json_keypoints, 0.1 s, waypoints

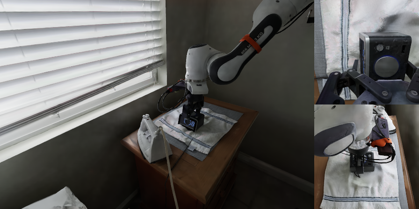R 612 -24 44, 0 1 -100, -4 -100 -1, 87. Camera 313 563 479, 59 -66 -47, -76 -65 -5
{"arm": {"points": [612.2, -25.1, 164.4, 614.1, 29.6, 44.9, 609.8, -77.5, 44.0]}}

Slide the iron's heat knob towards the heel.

{"arm": {"points": [610.9, -26.2, 239.1, 613.0, 27.5, 119.2, 609.1, -79.7, 119.1]}}
